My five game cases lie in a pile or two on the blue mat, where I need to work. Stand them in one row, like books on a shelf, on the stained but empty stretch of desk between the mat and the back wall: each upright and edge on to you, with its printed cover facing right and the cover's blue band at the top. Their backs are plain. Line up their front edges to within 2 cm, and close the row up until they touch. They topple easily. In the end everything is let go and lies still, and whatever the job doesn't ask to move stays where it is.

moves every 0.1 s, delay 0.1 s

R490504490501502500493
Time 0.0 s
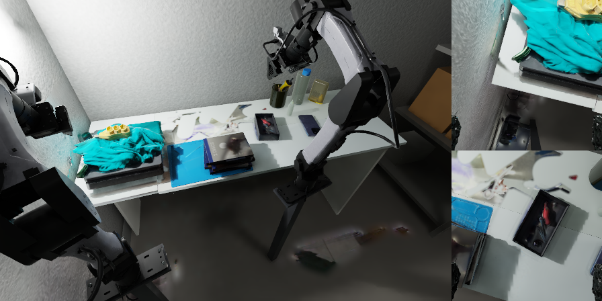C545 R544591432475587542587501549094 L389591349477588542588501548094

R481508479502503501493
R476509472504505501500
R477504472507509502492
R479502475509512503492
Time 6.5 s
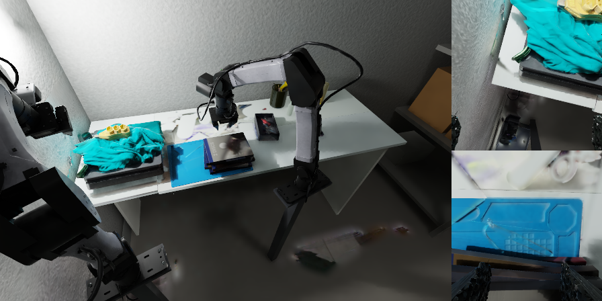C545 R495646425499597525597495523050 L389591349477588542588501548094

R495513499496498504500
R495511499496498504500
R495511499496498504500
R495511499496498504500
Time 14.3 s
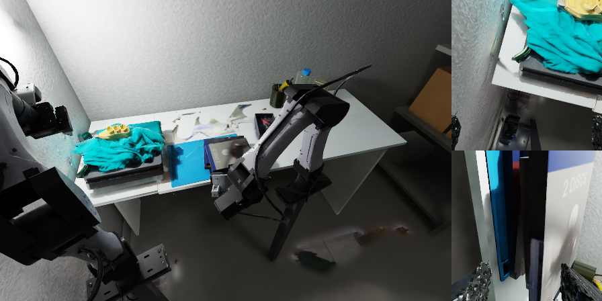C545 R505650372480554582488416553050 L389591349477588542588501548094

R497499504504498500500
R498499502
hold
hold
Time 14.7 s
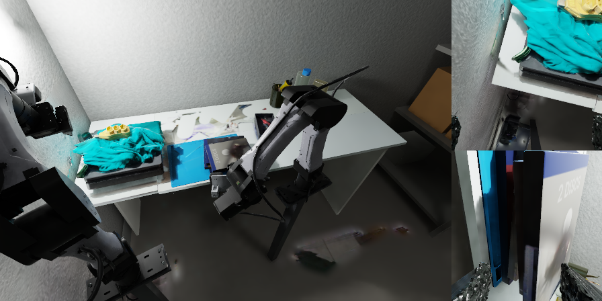C545 R504650373478551583487414549050 L389591349477588542588501548094

hold
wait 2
R494501506
R487501512
R481501516
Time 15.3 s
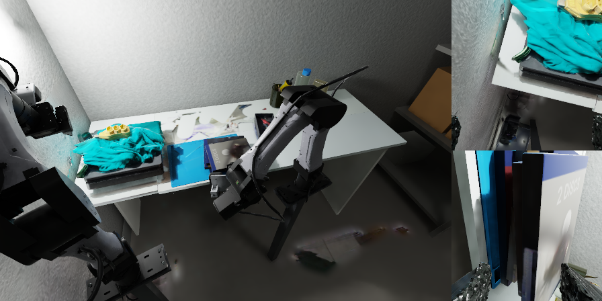C545 R503650374479551584487414549050 L389591349477588542588501548094

R477500516
R475500515500496501500
R473499514500496502500
R479492509500496502500
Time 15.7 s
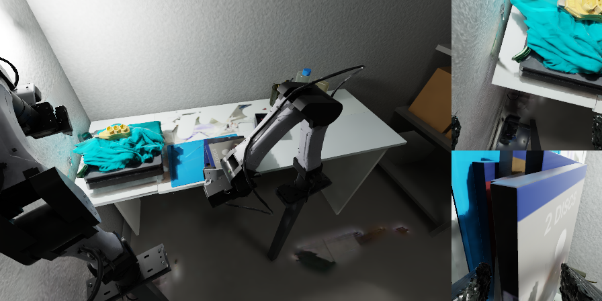C545 R498651380481551584486414549050 L389591349477588542588501548094

R485484504500496502500
R489471501500497503478
R490460501499498505478
R490450502499499506472
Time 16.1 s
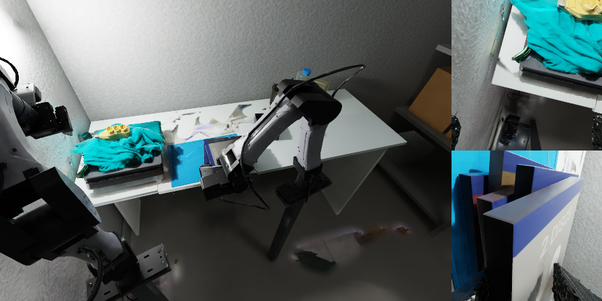C545 R495649383480551584483414548035 L389591349477588542588501548094

R493446504499499504482
R497453503500499502479
R501467499498499498485
R502467499499502505487
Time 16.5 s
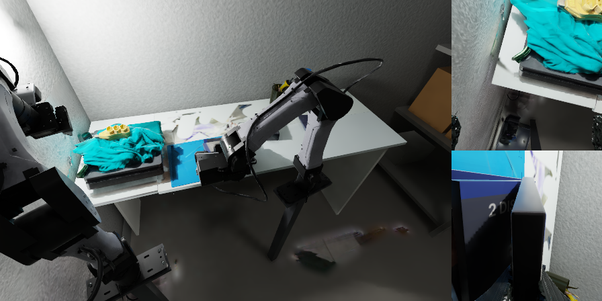C545 R493636384477549584488413547014 L389591349477588542588501548094

R501460500499506514487
R499454502499509522487
R498450503501511527490
R493452507502512530490
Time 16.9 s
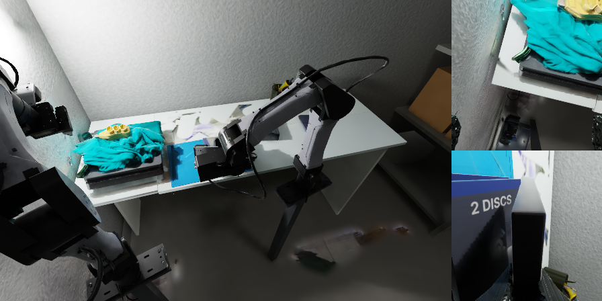C545 R492630384478548585497412548014 L389591349477588542588501548094

R489456510503512531490
R481463513503511531490
R475468516503510532490
R467473516503509533490
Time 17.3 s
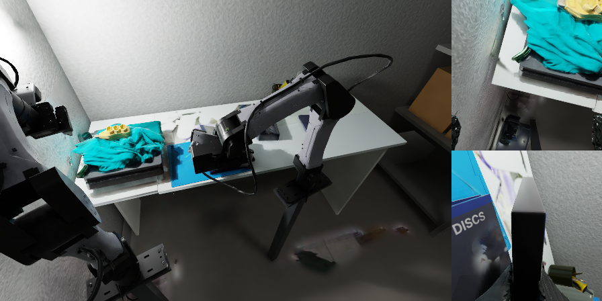C545 R489621388477541588522414546014 L389591349477588542588501548094

R461476515503508535490
R457476513503508536490
R456475513503508537490
R457474514503508537490
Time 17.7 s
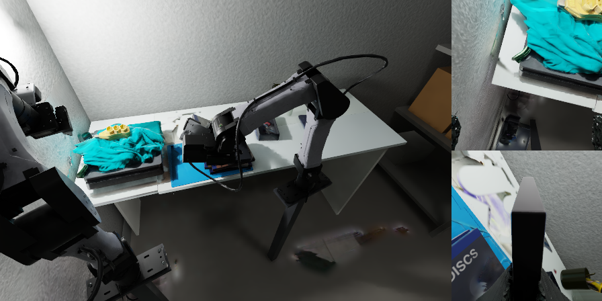C545 R482620393477533591545421541014 L389591349477588542588501548094

R459474516503507537490
R462474518503506537490
R464474520503506538490
R468479522504505537490
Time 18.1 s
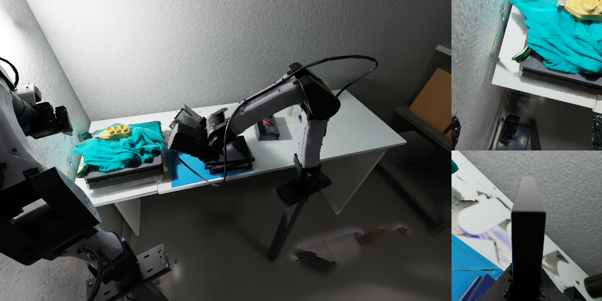C545 R471617399475525594568436535014 L389591349477588542588501548094

R472483523503504536490
R474484524503503536490
R474480525503502538490
R474478525503502539490
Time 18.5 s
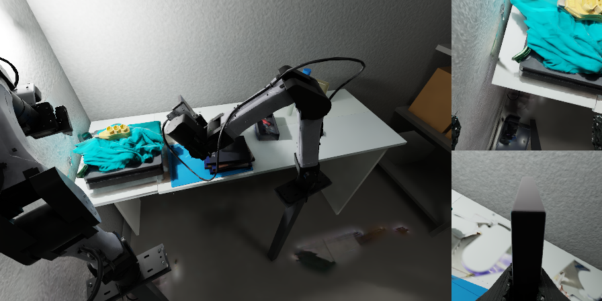C545 R465617407475515596584455529014 L389591349477588542588501548094

R474479524503500539490
R474481526502499538490
R474483527502497536490
R474488531502495530490
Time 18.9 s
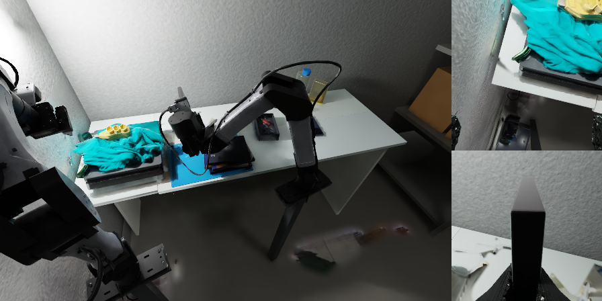C545 R461619417479506598595477522014 L389591349477588542588501548094

R472489533502494525490
R471488531502493521490
R471490530502492518490
R470495530502491516490
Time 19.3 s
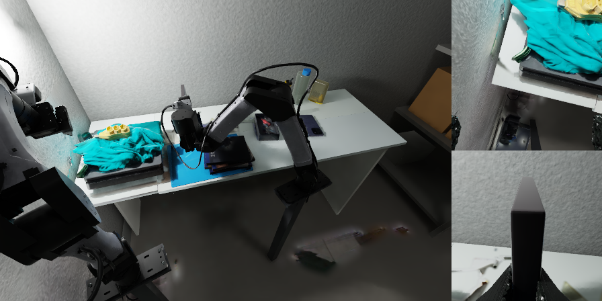C545 R459624429483504598598488517014 L389591349477588542588501548094

R471497528503490514490
R472500529503490513490
R472498527503490513490
R471495525503490513490
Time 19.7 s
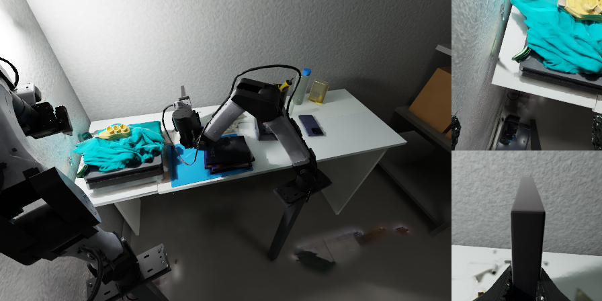C545 R456632440483505598598490517014 L389591349477588542588501548094

R474486515503491513490
R475485511504491513490
R476486509504491513490
R476489510504491512490
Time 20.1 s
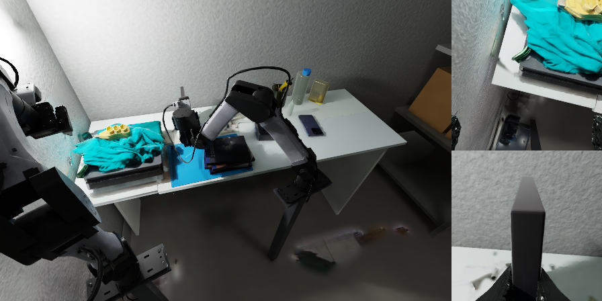C545 R453636446482504598598492518014 L389591349477588542588501548094

R479491510503492511490
R480492509503492509490
R481495505502492508490
R481497503502491507490
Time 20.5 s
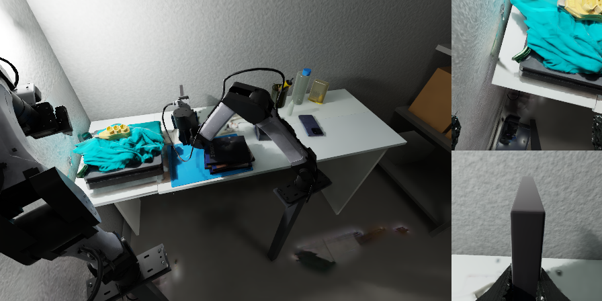C545 R452636449482502598598495518014 L389591349477588542588501548094

R482500501502491507490
R482502501502491506490
R482503500501491505490
R483503500501491504490
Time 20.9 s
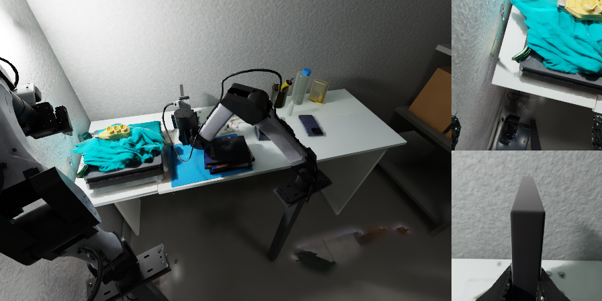C545 R452637450482501598598498518014 L389591349477588542588501548094

R483502499501491503490
R483502499500491503490
R482502499500491503490
R482502499500491502490
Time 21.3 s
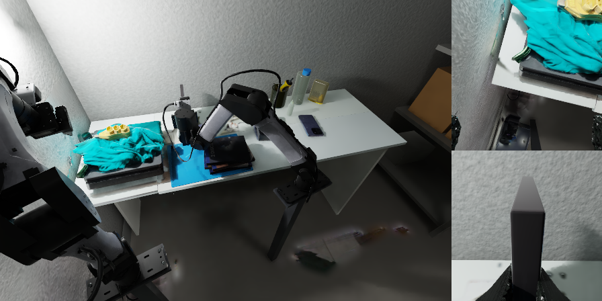C545 R452637450482500598598499518014 L389591349477588542588501548094

R483502499500491502490
R484502498500492502490
R486501497500493501490
R488501496500494501490
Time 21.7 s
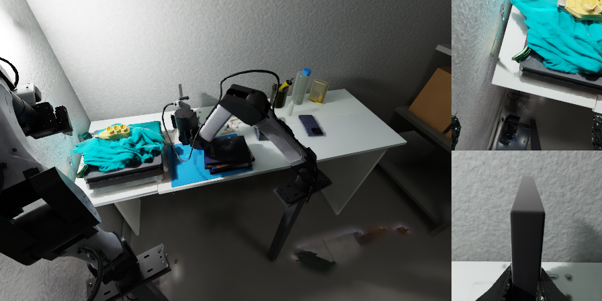C545 R450637451479499598598500521014 L389591349477588542588501548094

R492501497500495500490
R496500498
R498500499
hold
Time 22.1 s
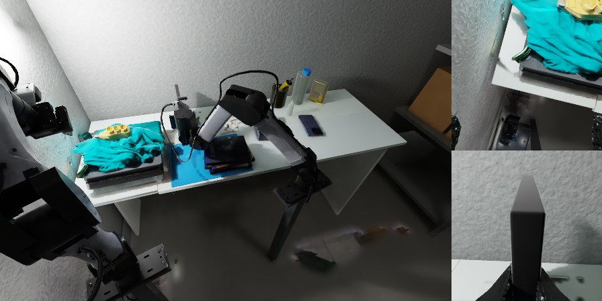C545 R448637451475499597597501525014 L389591349477588542588501548094

hold
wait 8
R502501500500501500525
R502502500500501500525
R502501493500501500520
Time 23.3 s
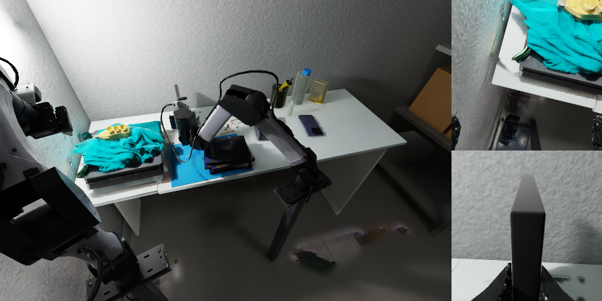C545 R448638451474500597597500526027 L389591349477588542588501548094

R504496486
R507491476
R510486466501502503500
R512476459502502505500
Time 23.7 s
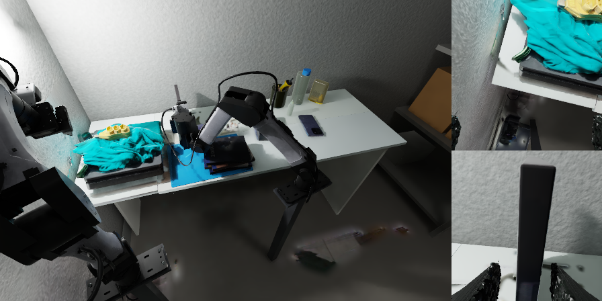C545 R448643447472503596596495528037 L389591349477588542588501548094

R516463457503504509500
R516454470504506512500
R525450475499507512500
R535452478493508511500
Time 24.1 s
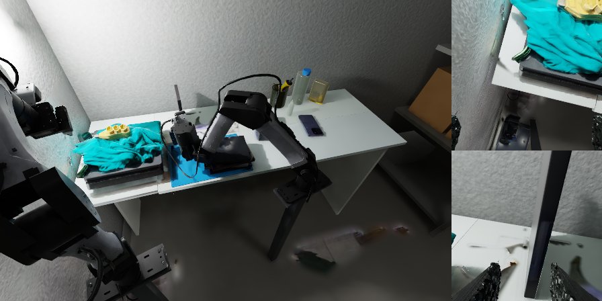C545 R449644434468506595594490532037 L389591349477588542588501548094

R543456475488508508500
R533463480491508507500
R534474479490507503505
R539485478488507499505
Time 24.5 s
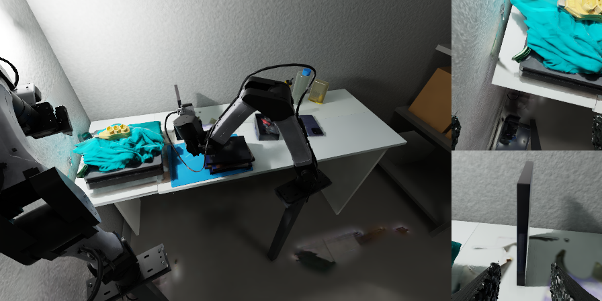C545 R457634427469515594595499531038 L389591349477588542588501548094

R546485473486507497500
R537479479490507500500
R538479478490506500500
R540483477488506498500
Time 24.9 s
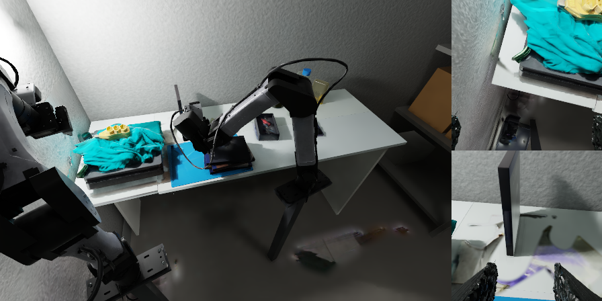C545 R466632419472529592596499529041 L389591349477588542588501548094

R543480473486504498500
R533477479490504500500
R531473479490504501500
R532474477489504501500
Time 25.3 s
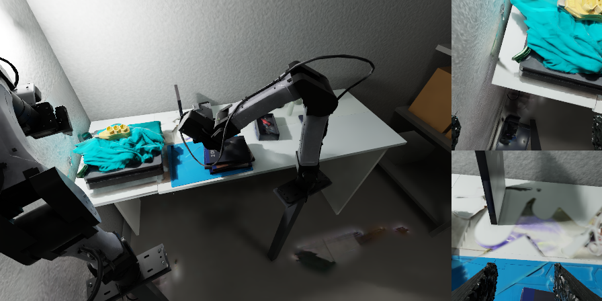C545 R476631412477544587596496528041 L389591349477588542588501548094

R537472471486503500500
R530472478490503502500
R531472479490503502506
R534475478489503500506
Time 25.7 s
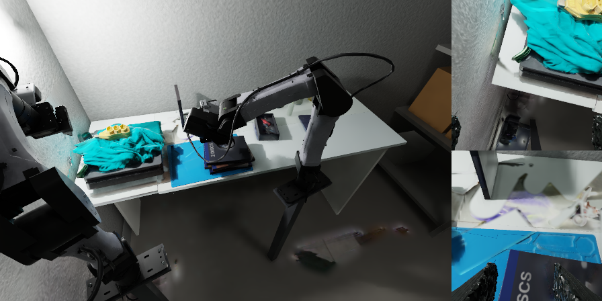C545 R484628404479557580596498527043 L389591349477588542588501548094

R537474474488502499500
R530472480491502501500
R528474483493503501500
R525478486494503501500
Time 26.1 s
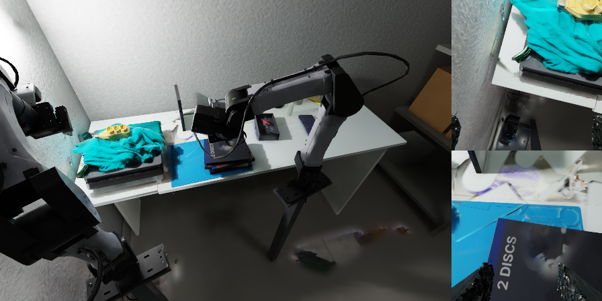C545 R492626397482568571596497526047 L389591349477588542588501548094

R523478487495502501500
R520477489496501503500
R517477492497501504500
R514478494498501504500
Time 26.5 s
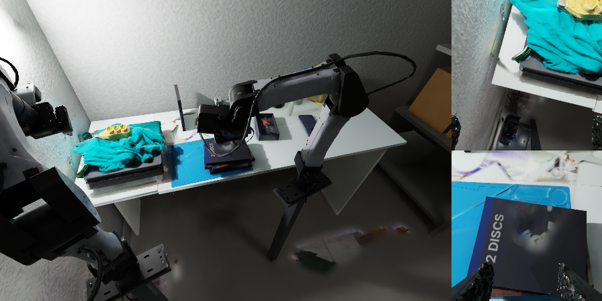C545 R498625392486575565597496525047 L389591349477588542588501548094

R512479495499501504500
R510479496500501504500
R510479496500500504500
R510478496500500505500
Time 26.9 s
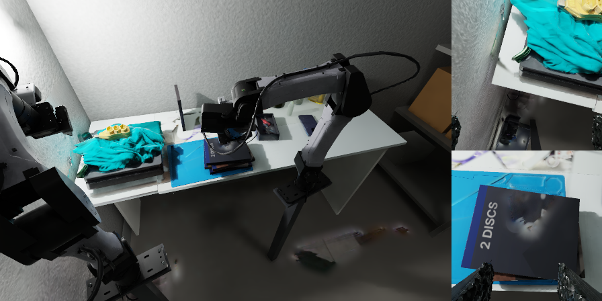C545 R501624389488578561597495525047 L389591349477588542588501548094

R508479498501500505500
R505479500502500506500
R503481502503501506500
R502481503503500506500
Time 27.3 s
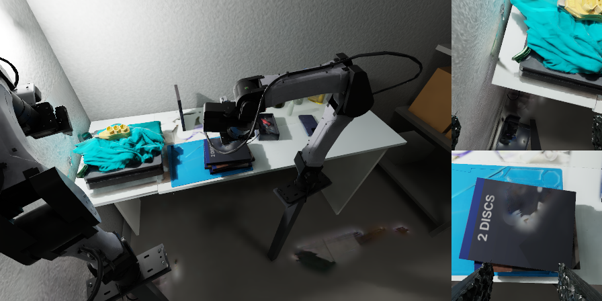C545 R503623388488580559597496525047 L389591349477588542588501548094

R502481503504500506500
R502481504504500506500
R501482504504500505500
R501487505504501503500
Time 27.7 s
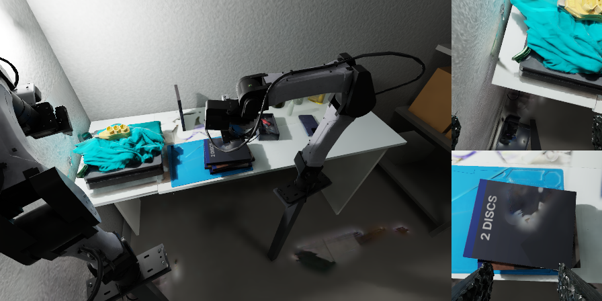C545 R503621388486580559597499525047 L389591349477588542588501548094

R500494505504501501500
R501498504503500500500
R500499502
hold
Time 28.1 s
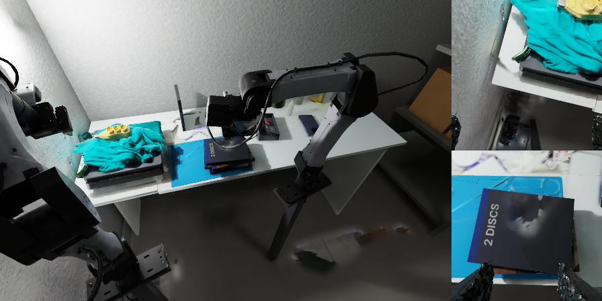C545 R503618388484578561597500524047 L389591349477588542588501548094

hold
hold
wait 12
R497510512496500498500
R493518524492500498500
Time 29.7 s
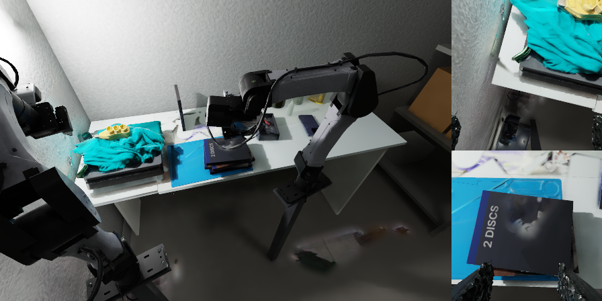C545 R503618389484577562597500525047 L389591349477588542588501548094

R489525533488500498500
R487520522489499499500
R482521519488496500500
R479526521487495499500
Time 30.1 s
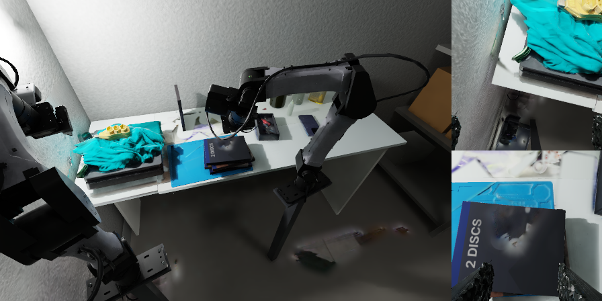C545 R504623399489581557598498521047 L389591349477588542588501548094

R479532529485497498500
R481527521487497499500
R479525520487496500500
R477524523486496501500
